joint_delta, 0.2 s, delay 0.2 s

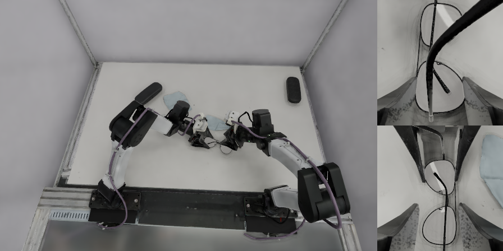R joints 16 72 32 -5 -46 -34, 254 -125 98, 30 82 -49, 94 -35 -1, 43. L joints -35 127 62 29 69 35, 274 -69 18, -32 -92 -25, -95 33 0, 50. Camera -182 -12 960, 49 4 -87, 5 -100 -2

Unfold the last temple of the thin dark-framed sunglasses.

R473521484489495451501 L498509508483507510457
